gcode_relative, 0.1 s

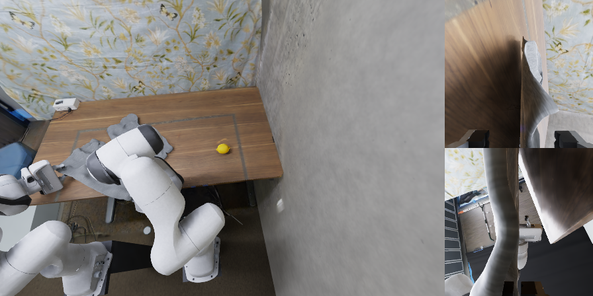R 256 91 71, 31 94 13, -30 23 -93, 5. L 435 435 98, 62 -69 -37, 30 -23 93, 50. Camera -70 -350 1016, 50 -6 -87, -14 -99 -1

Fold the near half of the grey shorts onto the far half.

T1 G91 G1 X0.0 Y0.0 Z0.0 A0.0 B0.0 C0.0 S0.0
T2 G91 G1 X0.1 Y0.6 Z0.4 A0.0 B0.0 C0.0 S49.9
